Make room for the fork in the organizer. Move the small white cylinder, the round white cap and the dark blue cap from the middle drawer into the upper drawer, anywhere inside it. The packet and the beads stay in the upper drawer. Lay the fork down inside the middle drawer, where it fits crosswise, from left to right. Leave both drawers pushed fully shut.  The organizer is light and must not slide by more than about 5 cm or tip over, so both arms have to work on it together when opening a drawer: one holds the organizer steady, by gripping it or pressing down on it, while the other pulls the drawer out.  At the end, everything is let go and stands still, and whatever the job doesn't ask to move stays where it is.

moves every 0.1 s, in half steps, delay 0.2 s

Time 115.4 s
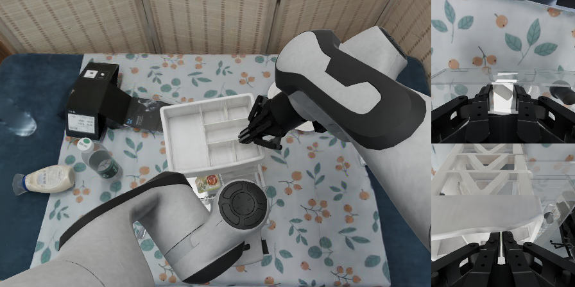C567 R514662322440579489520501402003e558554224 L511687281502600509403504478028e450552205

R502512494 L503332514517506491490
R502512494 L512354543519508485490
R502512494 L515410581519508481490
R502512494 L520462605515508479490
R502512494 L522498599509508480490
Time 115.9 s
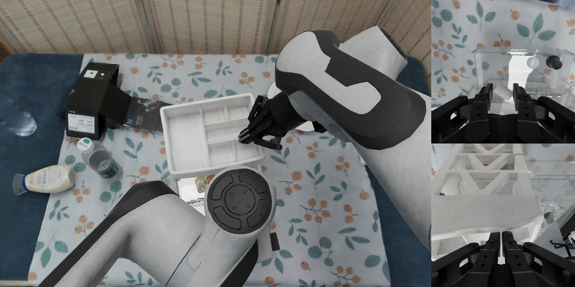C567 R514662322440579489520501402003e558554224 L513661287509597522403513480028e449550188

R502512494 L523516587505508484490
R502512494 L521518559501506488490
R502512494 L518512539500506492490
R502512494 L515524525500506496490
R502512494 L509538517500506498490
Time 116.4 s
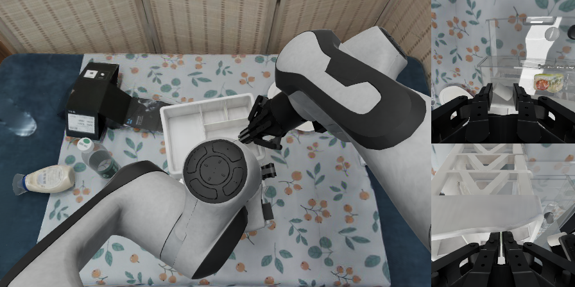C567 R514662322440579489520501402003e558554224 L515662299518595527404523483028e449550196

R502512494 L507560514
R502512494 L503580514
R502512494 L503580510
R502512494 L504574508
R502512494 L506560506
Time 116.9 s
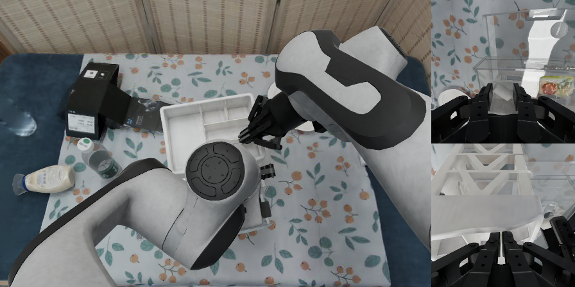C567 R514662322440579489520501402003e558554224 L515671301518595527404522485028e449551204

R502512494 L504548506
R502512494 L502530506
R502512494 L500516506
R502512494 L500506506
R502512494 L500502506
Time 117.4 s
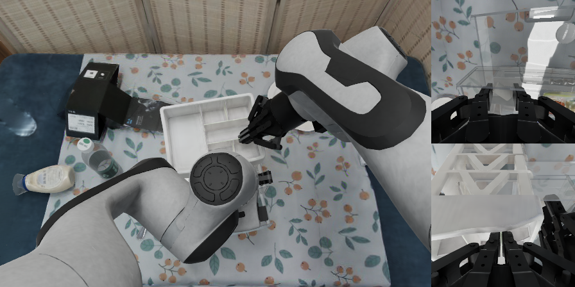C567 R514662322440579489520501402003e558554224 L516679301519595526404523486028e449553212

R502512494 L500502506
R502512494 L500504504
R502512494
R502512494
R502512494
